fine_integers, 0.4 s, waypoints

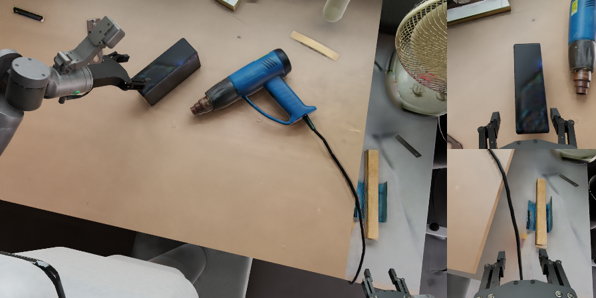R 128 -501 21, 77 18 -62, 23 -97 0, 48. L 468 141 132, 54 -39 -74, -59 -81 0, 72. Camera 182 -166 857, 19 9 -98, 21 -98 -5
12761,-50120,2142,-27202,-3111,-13265,4810,46768,14122,13241,26092,-8496,9982,7240

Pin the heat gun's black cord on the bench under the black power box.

10201,-50806,1071,-27308,-2870,-13325,4712,47546,12097,13072,26033,-8779,9844,7240
